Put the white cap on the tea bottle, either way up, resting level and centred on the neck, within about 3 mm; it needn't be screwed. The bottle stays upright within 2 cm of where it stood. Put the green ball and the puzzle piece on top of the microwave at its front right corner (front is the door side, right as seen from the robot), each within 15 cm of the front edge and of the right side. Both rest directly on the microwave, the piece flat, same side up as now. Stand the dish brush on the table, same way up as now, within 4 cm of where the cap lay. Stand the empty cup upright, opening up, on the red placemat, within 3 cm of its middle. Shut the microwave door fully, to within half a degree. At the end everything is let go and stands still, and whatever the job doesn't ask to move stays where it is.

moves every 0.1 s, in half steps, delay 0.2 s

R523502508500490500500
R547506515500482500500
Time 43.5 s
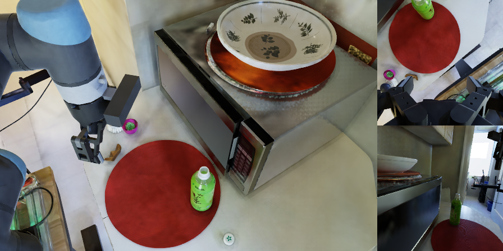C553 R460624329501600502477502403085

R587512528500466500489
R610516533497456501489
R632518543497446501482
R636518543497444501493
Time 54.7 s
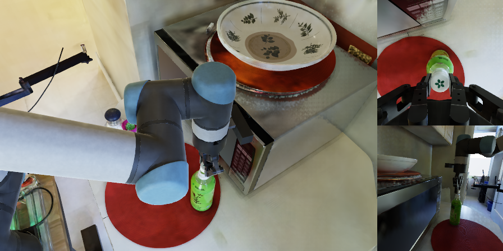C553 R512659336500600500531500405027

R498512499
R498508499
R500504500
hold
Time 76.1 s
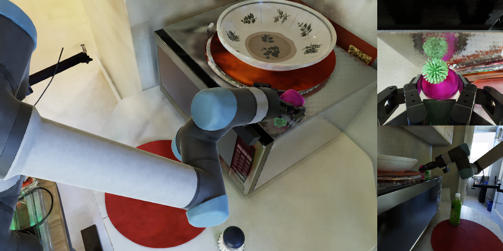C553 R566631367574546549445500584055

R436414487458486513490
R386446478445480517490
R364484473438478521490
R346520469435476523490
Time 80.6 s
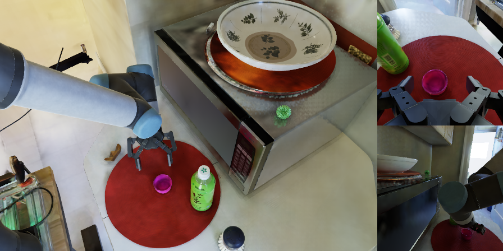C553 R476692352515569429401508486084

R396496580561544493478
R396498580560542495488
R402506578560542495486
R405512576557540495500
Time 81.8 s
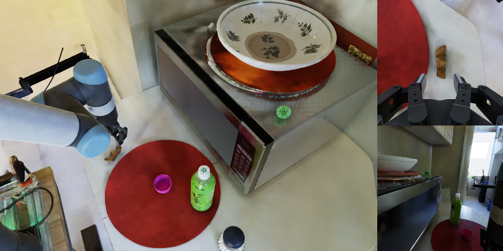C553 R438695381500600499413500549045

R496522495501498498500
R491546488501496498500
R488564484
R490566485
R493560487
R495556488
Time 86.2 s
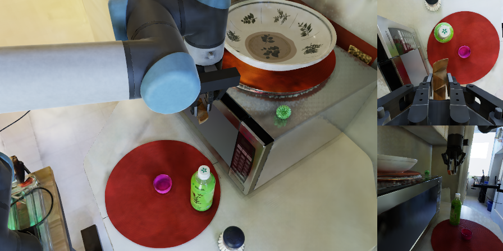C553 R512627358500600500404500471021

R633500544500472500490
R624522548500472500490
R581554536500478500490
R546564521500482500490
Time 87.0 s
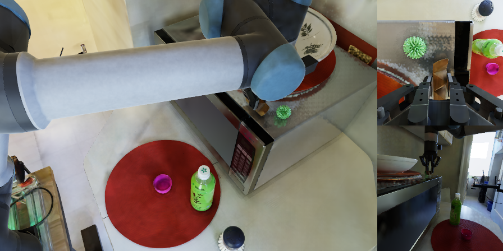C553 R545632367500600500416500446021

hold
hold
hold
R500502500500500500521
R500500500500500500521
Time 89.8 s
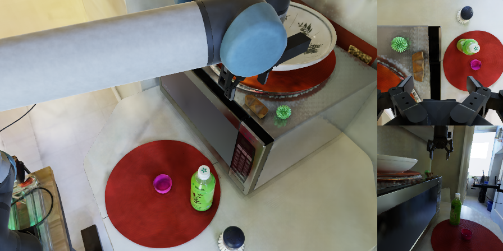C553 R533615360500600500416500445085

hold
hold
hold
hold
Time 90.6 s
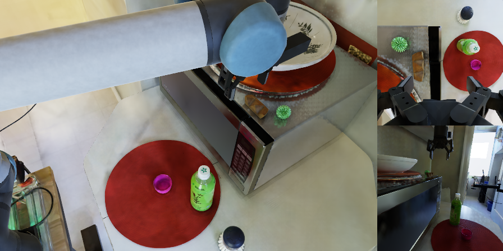C553 R533615360500600500416500445085

hold
hold
hold
hold
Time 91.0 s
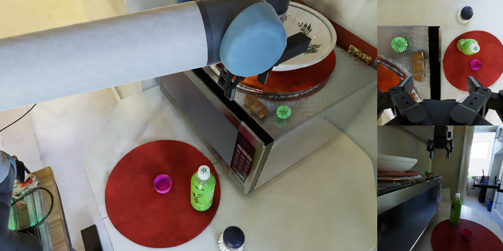C553 R533615360500600500416500445085

done
